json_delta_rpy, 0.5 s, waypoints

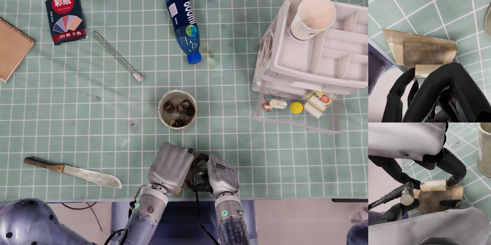R 290 -31 49, -2 81 -58, 87 -27 -41, 36, tips 1 94 120, -12 124 145, -13 78 80, -33 85 79, -50 86 72. L 309 -2 60, -15 -33 -93, 91 -42 0, 48, tips 17 90 125, 35 131 145, 29 86 80, 43 86 70, 61 88 61. Camera 347 -27 801, 11 2 -99, 3 -100 -2

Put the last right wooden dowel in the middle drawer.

{"right": {"position": {"x": 22.4, "y": -21.3, "z": 38.4}, "rotation": {"roll": -7.6, "pitch": -15.2, "yaw": 18.0}, "grip": 0.42, "thumb": {"thumb_x": 0.0, "thumb_y": 0.1, "thumb_z": -0.2}, "index": {"index_x": 0.0, "index_y": -0.2, "index_z": 0.0}}, "left": {"position": {"x": 20.3, "y": 11.3, "z": 11.1}, "rotation": {"roll": -19.9, "pitch": 5.2, "yaw": -7.6}, "grip": 0.00, "thumb": {"thumb_x": 0.2, "thumb_y": -0.4, "thumb_z": 0.5}, "index": {"index_x": 0.0, "index_y": -0.6, "index_z": -0.1}, "little": {"little_x": 0.1, "little_y": 0.0, "little_z": 0.1}}}
